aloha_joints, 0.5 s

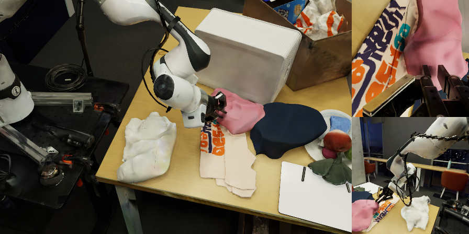R joints 37 54 -34 -94 105 136 -24, 747 191 92, 45 54 -71, 46 54 70, 18. Camera 798 -571 866, -19 66 -73, 96 28 0
[0.653, 0.944, -0.588, -1.636, 1.838, 2.370, -0.419, 0.20]

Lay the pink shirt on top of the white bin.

[0.640, 0.983, -0.578, -1.592, 1.856, 2.393, -0.412, 0.00]
